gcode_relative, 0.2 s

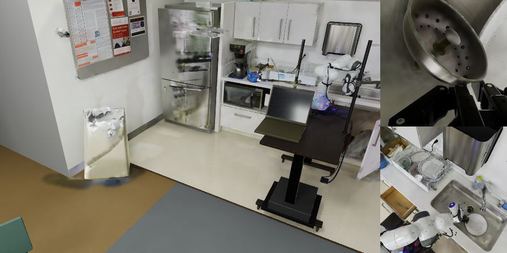R 616 -349 -119, 11 -55 -83, 42 -73 54, 15. Camera -3036 -241 1180, 76 45 -46, 51 -86 0

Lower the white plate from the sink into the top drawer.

G91 G1 X0.2 Y-0.2 Z4.6 A-0.4 B-0.1 C0.0 S0.0
